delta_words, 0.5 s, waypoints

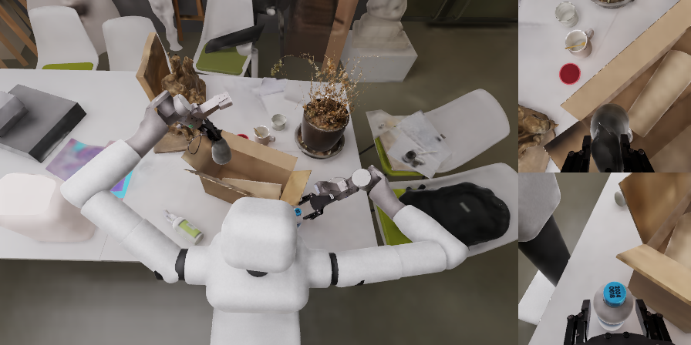R 190 1007 400, -76 62 -22, -27 2 96, 55. L -155 837 648, 37 88 31, 44 13 -89, 36. Camera 1215, 1 87 49, 100 -1 0

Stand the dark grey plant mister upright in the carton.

R right 0 tipaway 0 open 1 L left 3 down 98 away 10 tipnear 1 tipleft 1 close 36
